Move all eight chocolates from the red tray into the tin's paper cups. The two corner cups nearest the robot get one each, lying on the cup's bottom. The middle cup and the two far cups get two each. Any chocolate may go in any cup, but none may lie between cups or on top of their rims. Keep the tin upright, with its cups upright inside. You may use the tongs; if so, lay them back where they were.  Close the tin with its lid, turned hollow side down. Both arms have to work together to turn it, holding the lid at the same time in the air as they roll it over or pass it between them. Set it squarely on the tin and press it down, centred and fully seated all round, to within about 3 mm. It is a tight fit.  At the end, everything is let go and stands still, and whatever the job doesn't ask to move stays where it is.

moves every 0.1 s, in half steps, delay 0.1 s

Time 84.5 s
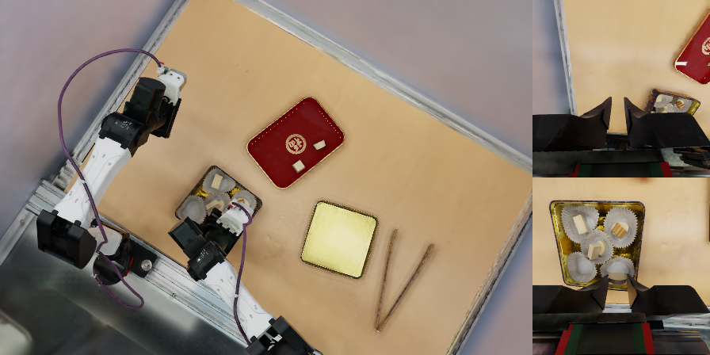C582 R474852268524583550582510444037 L442829335521587545591500458027

R499484510509502495490
R503496505504502495490
R506502501
hold
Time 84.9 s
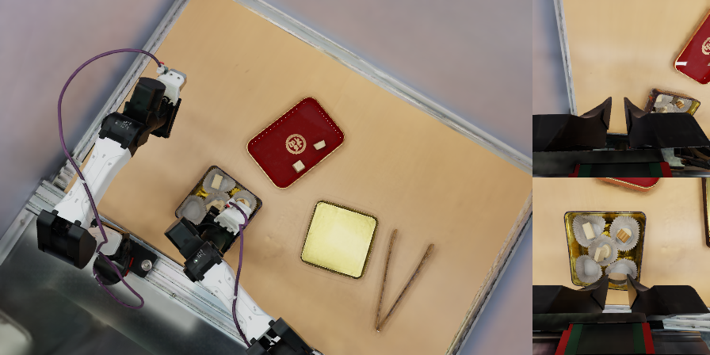C582 R474850270526580554582511443037 L442829335521587545591500458027

hold
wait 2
R496518498496498498490
R493536497492500495490
R493534497492500495490
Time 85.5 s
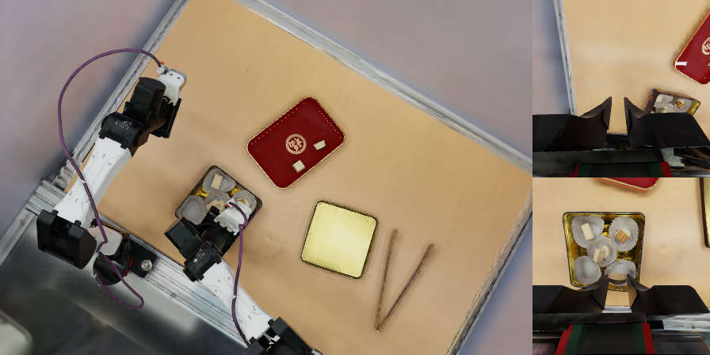C582 R474851270527580553582510443037 L442829335521587545591500458027

R493538497492500495490
R495532496492498495490
R494526499493498497490
R494522499
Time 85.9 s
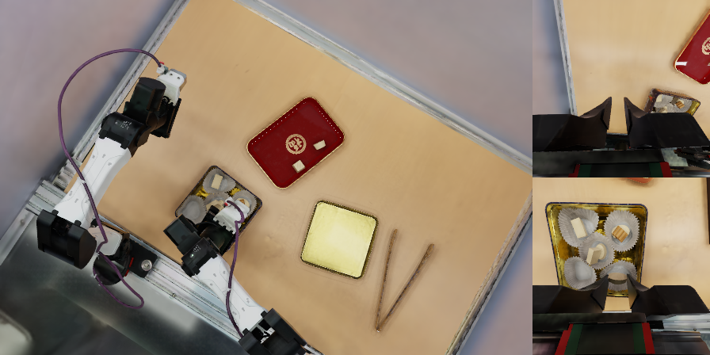C582 R474857269530581550582505443037 L442829335521587545591500458027

R496520498496498498490
R496518498496498498490
R496518498
R496522498496498498490
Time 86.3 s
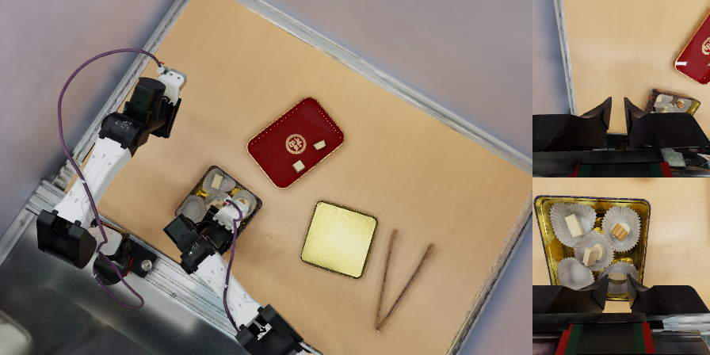C582 R474860269532582548582502443037 L442829335521587545591500458027

R494520499496498498490
R493518500
R494512501
R494504501
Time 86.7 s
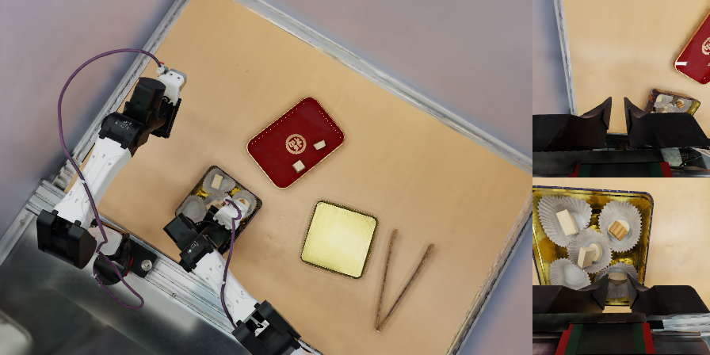C582 R475863269533582547582499443037 L442829335521587545591500458027

R492500502
R492500502
R492498502
R492500502
R494500501
R494500501
R496500500
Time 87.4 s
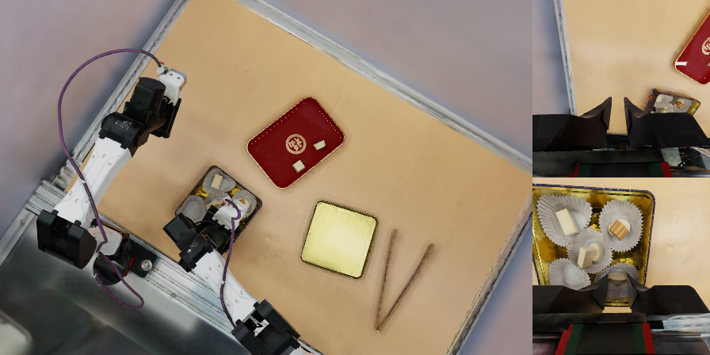C582 R474863269533582547582500443037 L442829335521587545591500458027

hold
hold
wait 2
R499502498497500499514
R499502498497500499507
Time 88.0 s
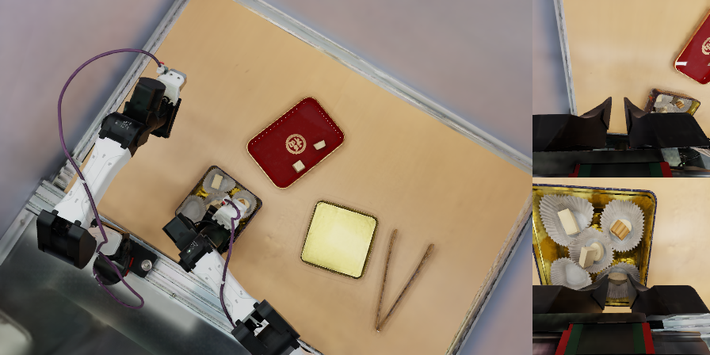C582 R474863269533582547582500443037 L442829335521587545591500458027

R499502498497500499505
R504502495
R503502493
R503502493
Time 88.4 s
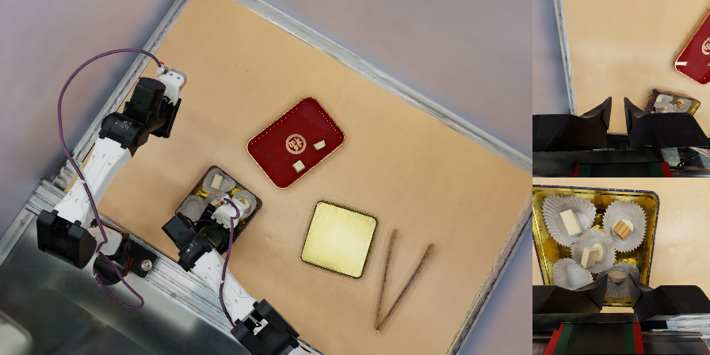C582 R473863270532582548582501443044 L442829335521587545591500458027

R504502495
R502500496
hold
R500478500503500505500
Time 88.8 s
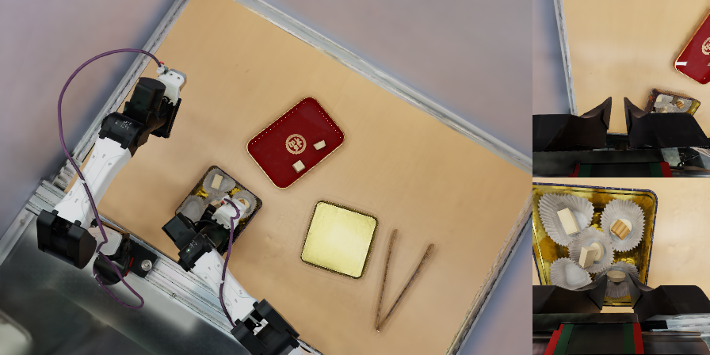C582 R474863269533582547582499443044 L442829335521587545591500458027

R500456500507500507500
R501424502513496513500
R502392503517494520500
R518384517516480523500
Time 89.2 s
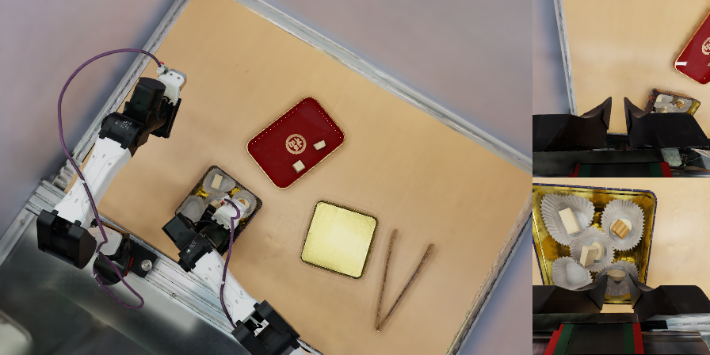C582 R473860269531582548582501443044 L442829335521587545591500458027

R534394533512466523500
R555436551509458515500
R571466569511458510500
R564484569512458504500
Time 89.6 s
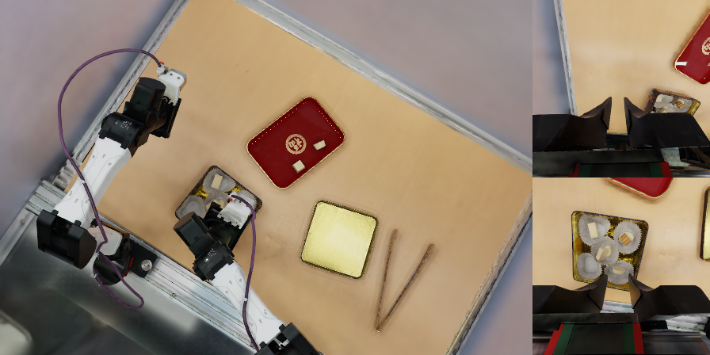C582 R478846272516582554588512455044 L442829335521587545591500458027

R555486570515456505500
R550476573519454507500
R551468574521456508500
R557464580524456509500
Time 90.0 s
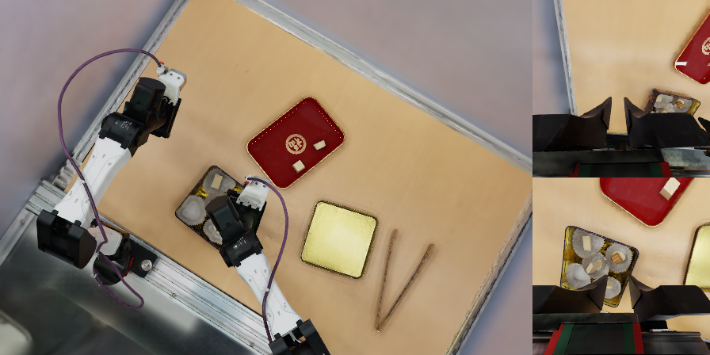C582 R488849281507583556595512471044 L442829335521587545591500458027

R559464581526456508500
R554466577526456508500
R555468574525454506500
R555470574525452506500
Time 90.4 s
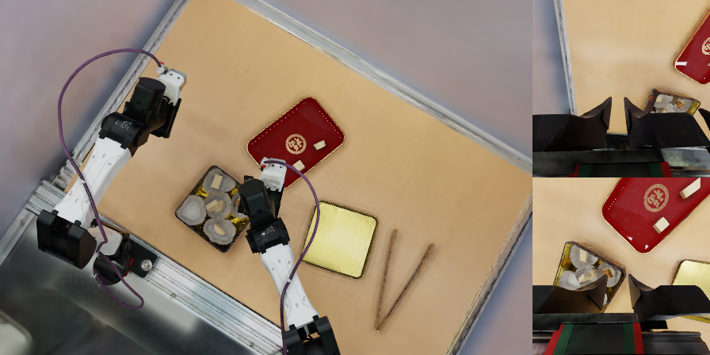C582 R499847291495580560598515488044 L442829335521587545591500458027

R552474573524454504500
R553476582525454503500
R553474590526454505500
R551470586526454505500
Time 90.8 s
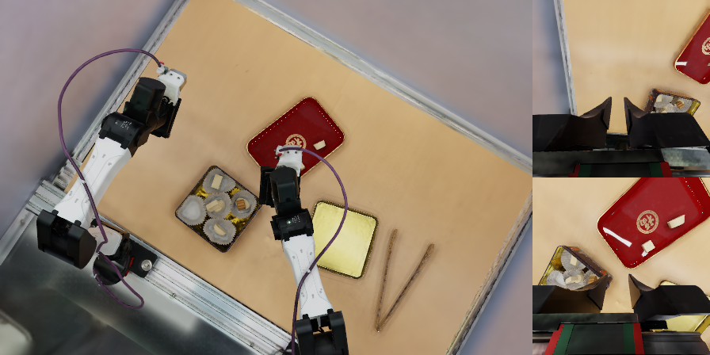C582 R510847300482577561598516508044 L442829335521587545591500458027

R555468586528454504500
R558468582529456501500
R558472579527456498500
R562478574527460490500
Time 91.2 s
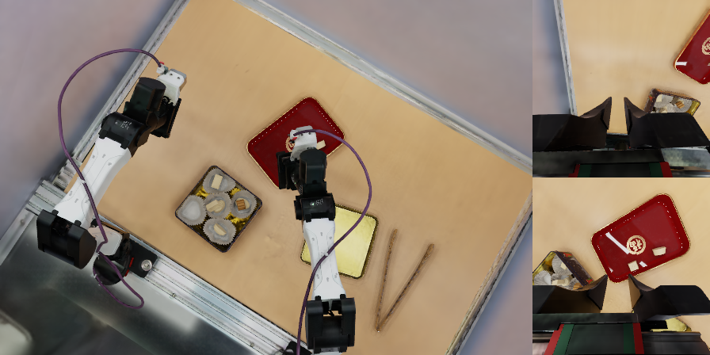C582 R520845312471572563595515526044 L442829335521587545591500458027

R565482571527466486500
R567484567528470480500
R563500564525474480500
R563514564522476479500
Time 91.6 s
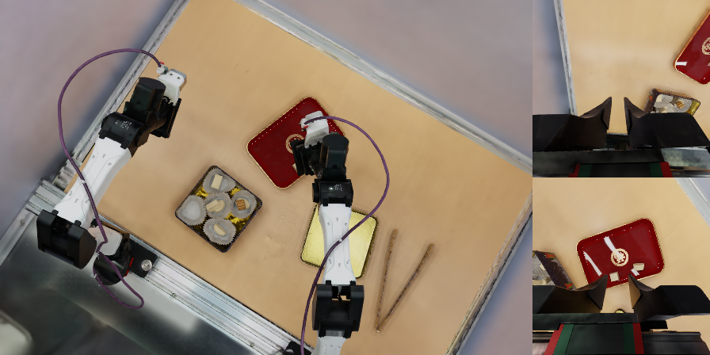C582 R528845320468569565592506538044 L442829335521587545591500458027

R557522554517482482500
R540542539510486489500
R524548523502490496500
R512536516503492501500
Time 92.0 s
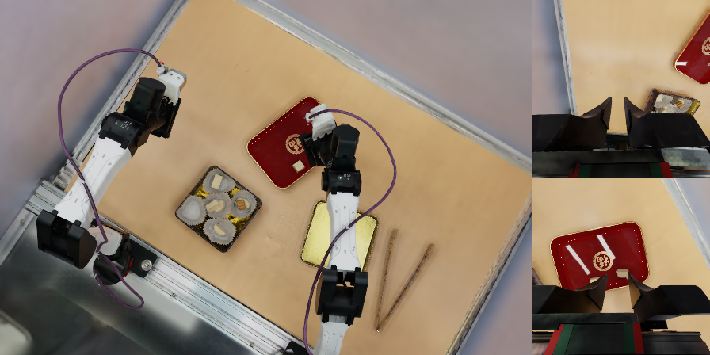C582 R535853326470570565589497545044 L442829335521587545591500458027

R511530514501496502500
R512520512501500502500
R513514513
R513508513504502502500
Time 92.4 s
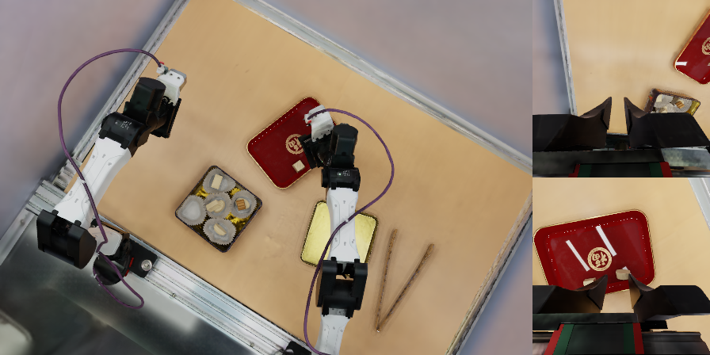C582 R535860326469573561589499546044 L442829335521587545591500458027

R514508510504504502500
R514508510503504501500
R514514508501506502500
R516518507498506501500
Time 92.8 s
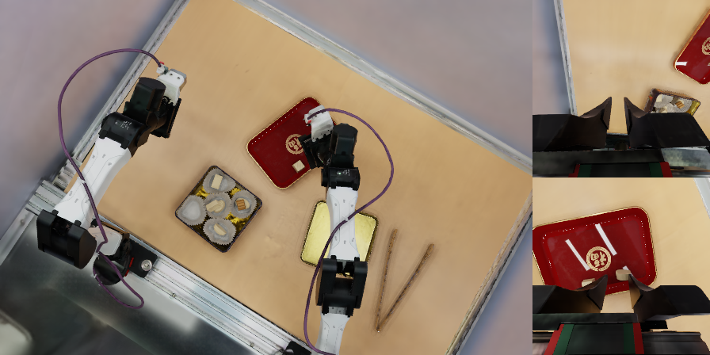C582 R536862326470574560589499546044 L442829335521587545591500458027

R517524504498506501500
R515526502497508502500
R512522500498506504500
R511518498498506504500
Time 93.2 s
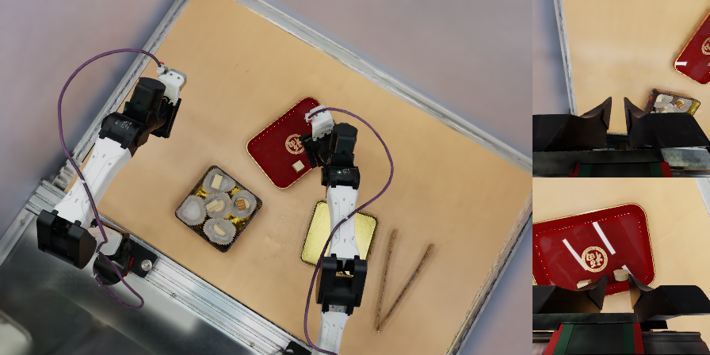C582 R537864326472575560590498544044 L442829335521587545591500458027

R511510503500506504500
R510500505502504503500
R511498507503504505500
R511498507503504505500
R509498506505504504500
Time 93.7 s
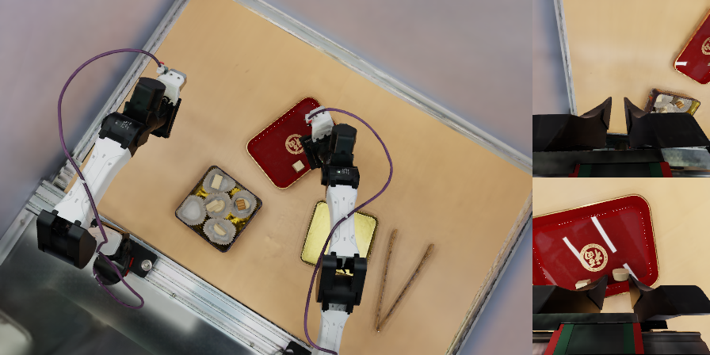C582 R537866326472576558590499544044 L442829335521587545591500458027

R507496507
R506496506
R502498503
hold
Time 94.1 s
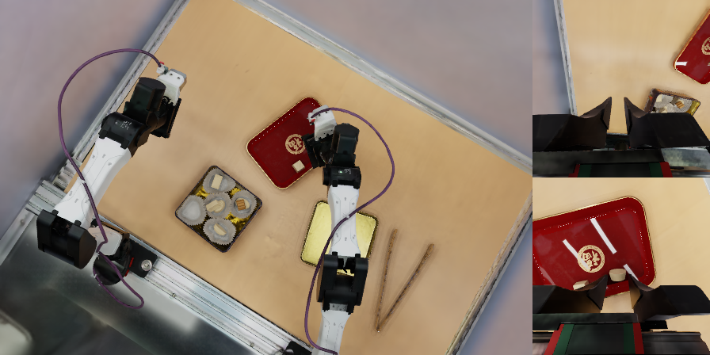C582 R538866327473575560591499542044 L442829335521587545591500458027

R494500499
R494498499
R497496499
R497498499
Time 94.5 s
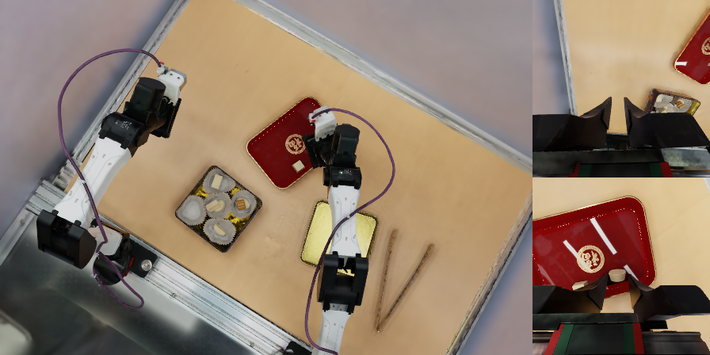C582 R538866327472575560591500542044 L442829335521587545591500458027

R497496499
R499496498
R499496498
hold
R498492501
R499492503
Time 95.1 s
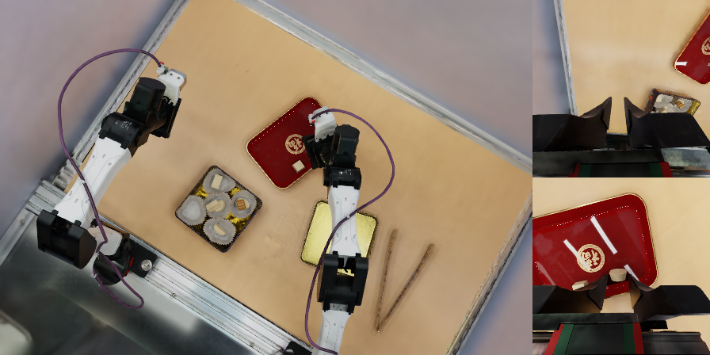C582 R538867326472575560591500542044 L442829335521587545591500458027

R501492502
R501492502502500499474
R501492502500500500474
R501492502502500499481
R501492502500500500490
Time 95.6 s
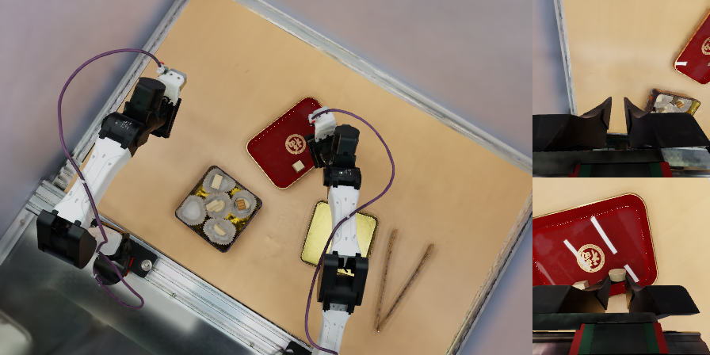C582 R538867326472575560591500542028 L442829335521587545591500458027

R501492502500500500490
R501492502500500500490
R501492502
R499492503
R499470503504500500490
R500448504509500499490
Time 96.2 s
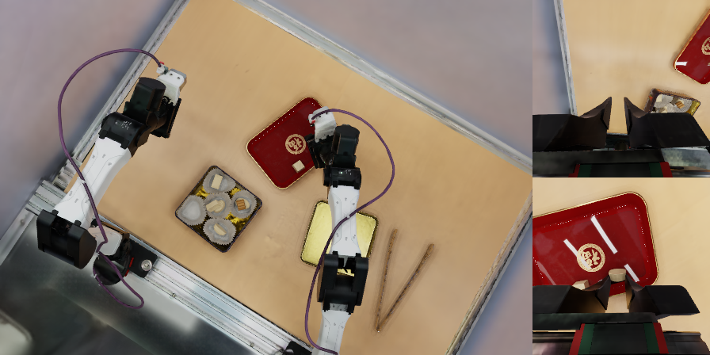C582 R538867326472575559591501542028 L442829335521587545591500458027

R497408502517498497490
R494370501523496495490
R471378487520492495490
R451410469513486494490
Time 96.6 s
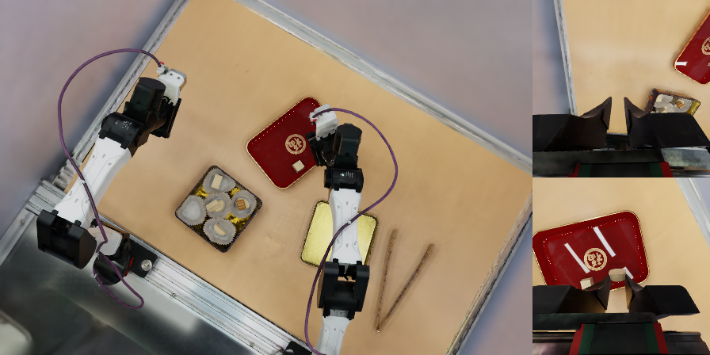C582 R538854327472571565591497542028 L442829335521587545591500458027

R429458454504480495490
R408504446496474493490
R400524444491472494490
R401524446493472493490
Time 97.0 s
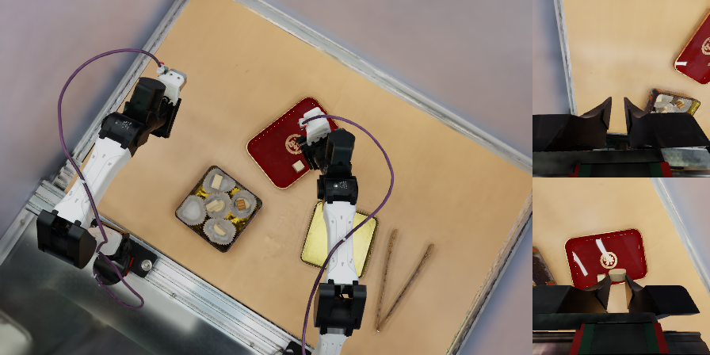C582 R530843322469568567587493548028 L442829335521587545591500458027

R427514458497480495490
R430508459497480495490
R429506457498480497490
R417508453497476495490
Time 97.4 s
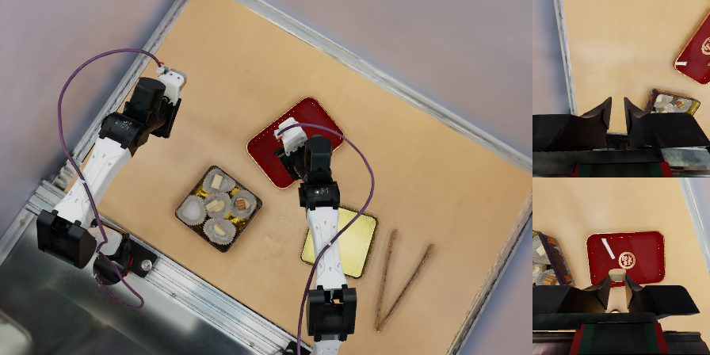C582 R518844316463570561582493557028 L442829335521587545591500458027

R428514455497480495490
R423512456497478495490
R426514452495478496490
R421514448494476494490
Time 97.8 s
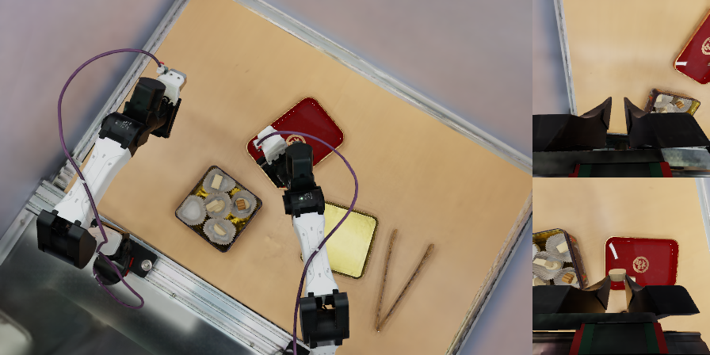C582 R507843311458571557576492565028 L442829335521587545591500458027

R434514454495480496490
R428516453494480494490
R429518450494480494490
R420518443494476494490
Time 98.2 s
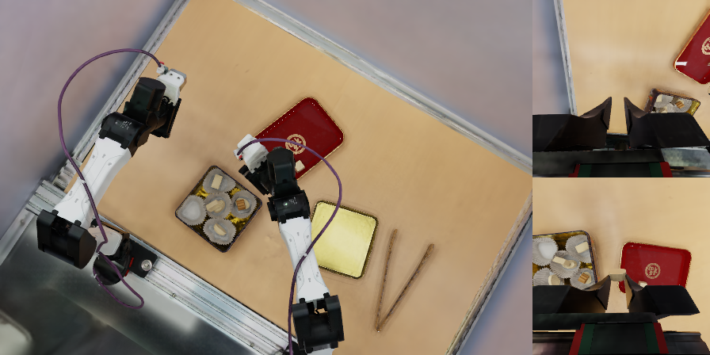C582 R497843306454572552569492572028 L442829335521587545591500458027

R434518449494480494490
R434516449496480493490
R434516449496480493490
R426516445495478491490
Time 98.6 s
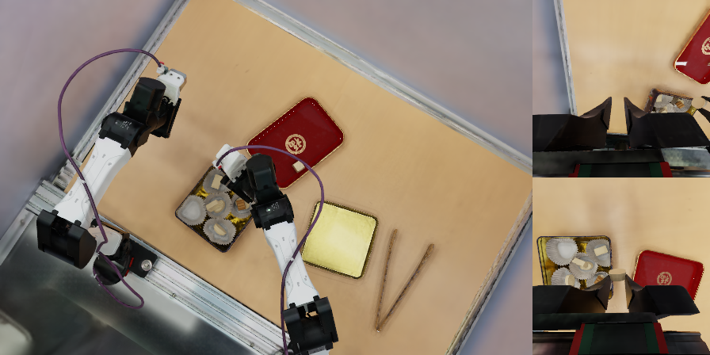C582 R486843300450573547562493578028 L442829335521587545591500458027

R439516451495482491490
R436516450495480491490
R437514454498482492490
R428512453498480492490
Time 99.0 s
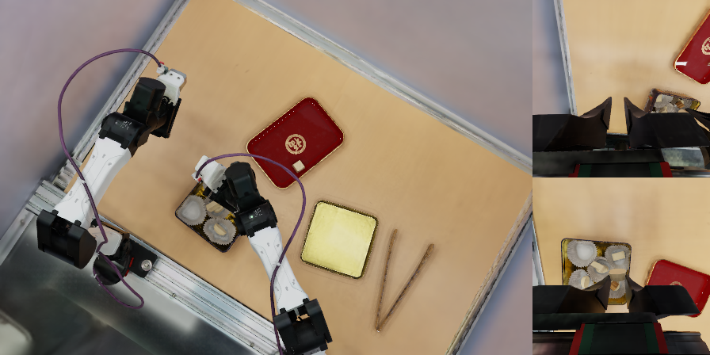C582 R475844294446575540554494584028 L442829335521587545591500458027

R439510462499482494490
R435510463501480494490
R432512467501480494490
R423516463504478495490
